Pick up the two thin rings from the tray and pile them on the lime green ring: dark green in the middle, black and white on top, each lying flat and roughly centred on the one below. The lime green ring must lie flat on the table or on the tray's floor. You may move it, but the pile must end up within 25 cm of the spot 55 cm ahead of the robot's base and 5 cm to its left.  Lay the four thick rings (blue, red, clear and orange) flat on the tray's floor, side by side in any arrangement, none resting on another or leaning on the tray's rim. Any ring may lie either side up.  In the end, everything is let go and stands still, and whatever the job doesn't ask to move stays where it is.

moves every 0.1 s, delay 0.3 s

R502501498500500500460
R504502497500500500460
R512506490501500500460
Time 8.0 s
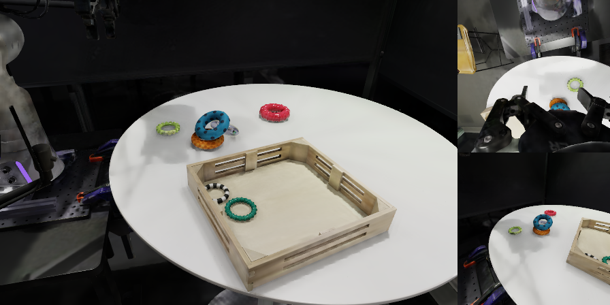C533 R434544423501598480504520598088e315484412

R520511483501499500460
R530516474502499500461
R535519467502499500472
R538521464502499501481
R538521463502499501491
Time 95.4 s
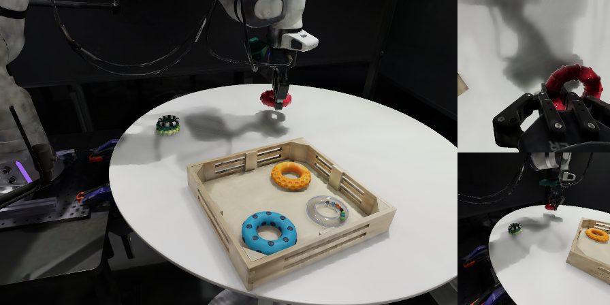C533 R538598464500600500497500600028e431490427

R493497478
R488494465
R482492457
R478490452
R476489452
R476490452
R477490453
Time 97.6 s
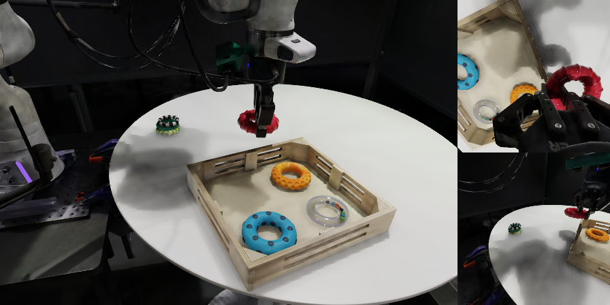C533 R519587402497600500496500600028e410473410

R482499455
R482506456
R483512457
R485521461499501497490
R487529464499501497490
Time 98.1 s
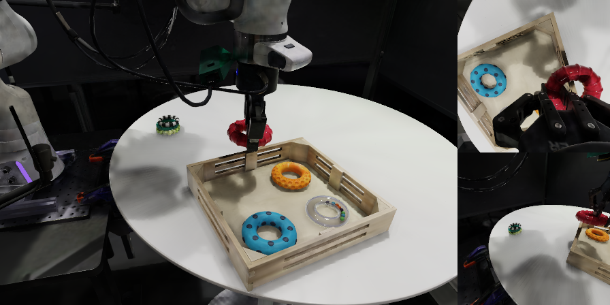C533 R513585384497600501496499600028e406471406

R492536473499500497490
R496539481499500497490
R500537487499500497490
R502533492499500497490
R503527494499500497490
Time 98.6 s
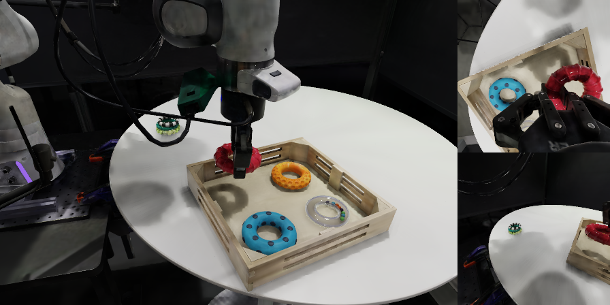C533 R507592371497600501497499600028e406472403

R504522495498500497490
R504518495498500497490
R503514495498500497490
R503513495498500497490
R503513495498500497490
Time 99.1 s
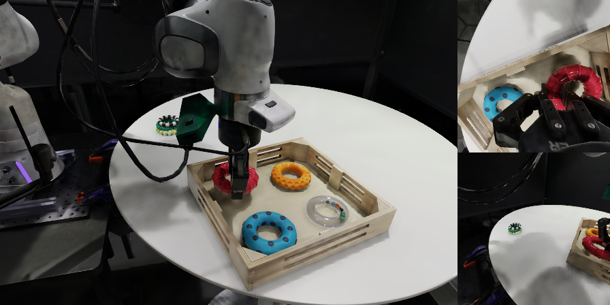C533 R506602369497600501496499600028e410475401

R503514495
R502515495
R502512495
R502509495
R503506495
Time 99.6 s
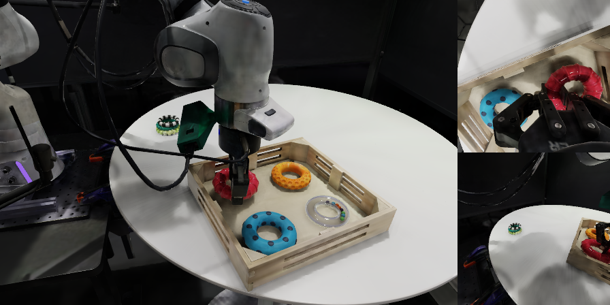C533 R506605369498600501496499600028e412476400

R503505495
R501504496
R500503498
hold
hold
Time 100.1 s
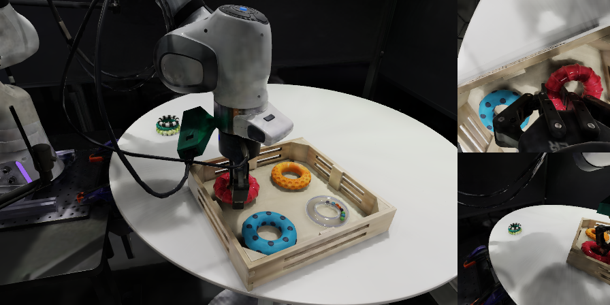C533 R507608368499600500497499600028e413476400

hold
hold
hold
hold
hold
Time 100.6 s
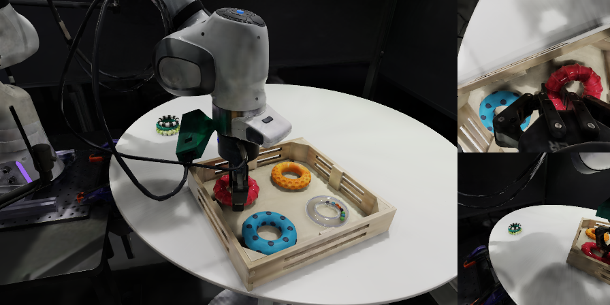C533 R507608368500600500496500600028e413476400

hold
R500500499500500501514
R500500499500500501505
R500500499500500501513
R500500499500500501506
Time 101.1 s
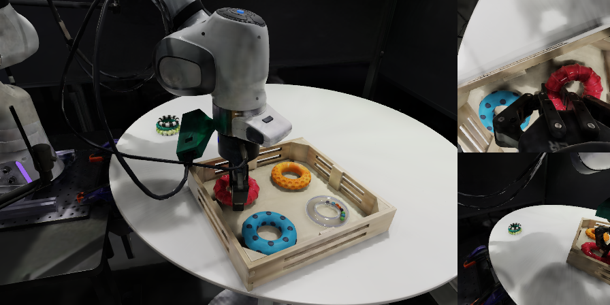C533 R507608368500600500496500600028e413476400

R500491500500501501506
R500481500
R500467500
R499455501
R498448501
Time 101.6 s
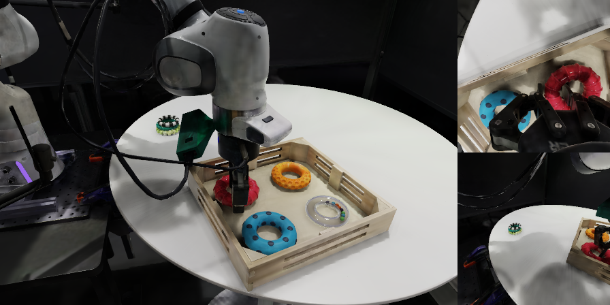C533 R507608368500600499496501600041e412476400

R496446502
R495453503501501501520
R495460503501501501520
R496470503501500501517
R497477503501500501508
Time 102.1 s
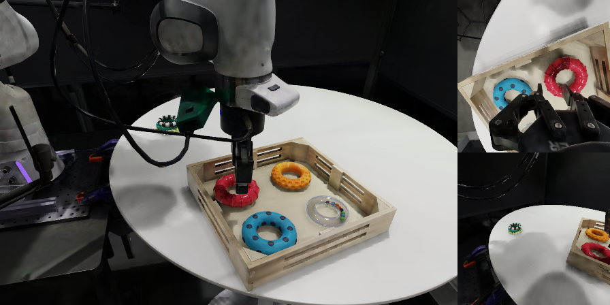C533 R508593367501600499496501600042e407473402

R497486503
R497491503
R497495504
R497496504
R498496503
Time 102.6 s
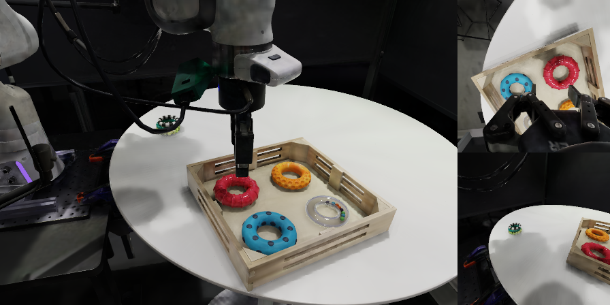C533 R508584367501600499496501600061e403470403

R498496503
R498496503
R499496502
R500498502
hold
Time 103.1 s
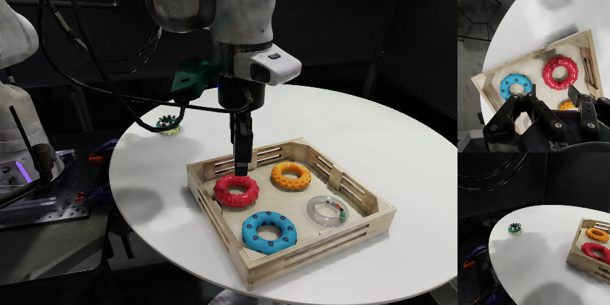C533 R507584367500600499496501600061e403470404

hold
hold
hold
hold
hold
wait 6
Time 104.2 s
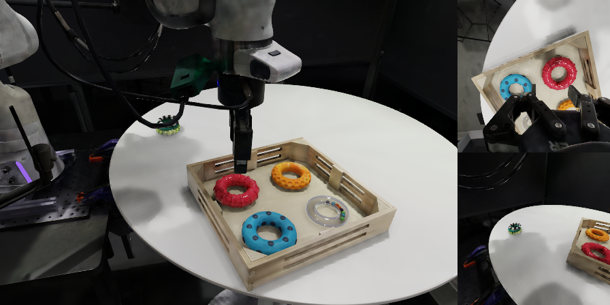C533 R507583367500600500496500600061e402470404

hold
hold
hold
hold
hold
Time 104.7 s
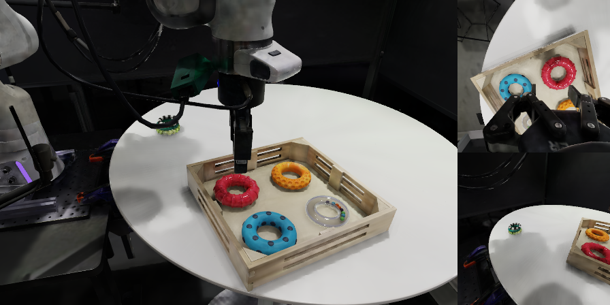C533 R507583368500600500496500600061e402470404

done
